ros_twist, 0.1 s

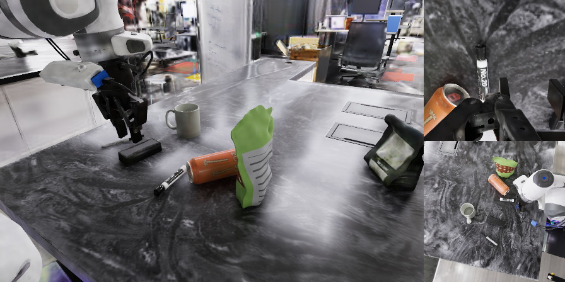R 315 112 148, 8 0 -100, -14 99 -1, 42. Camera 37 -379 409, 66 59 -47, 65 -76 -3

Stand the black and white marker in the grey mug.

twist: {linear: {x: 0.031, y: -0.081, z: -0.092}, angular: {x: 0.01, y: 0.15, z: 0.07}}
gripper: {position: 0.042}
